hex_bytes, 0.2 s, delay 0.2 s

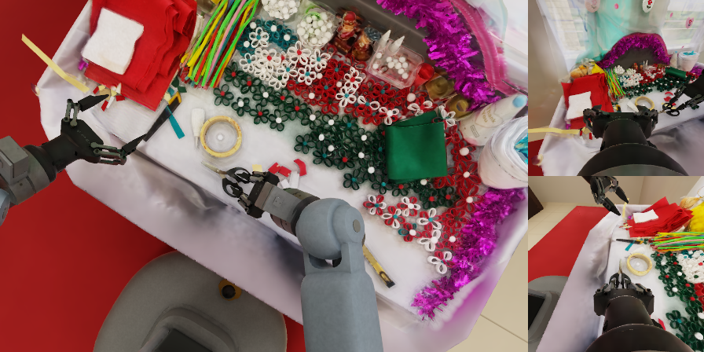R -63 831 41, -55 79 28, 45 0 89, 26. L -265 732 166, 58 58 58, 69 3 -72, 103. Camera 868, 0 100 7, 100 0 0

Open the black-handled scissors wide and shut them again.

7F47F984E8238017E6E54800800800800800800000
